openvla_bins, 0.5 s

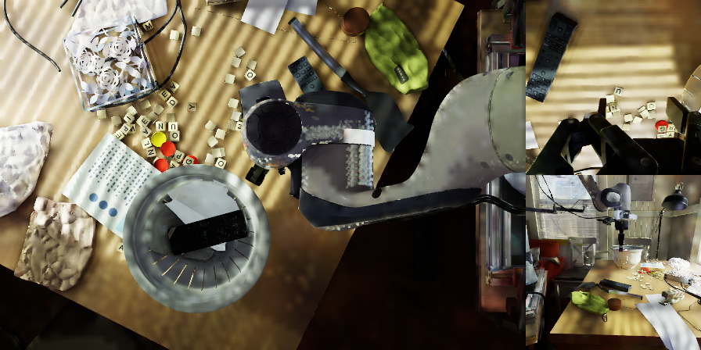R 18 -45 1144, 1 4 100, -49 87 -3, 69. Camera 1313, 0 -4 -100

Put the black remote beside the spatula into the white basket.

155 93 149 127 129 166 189
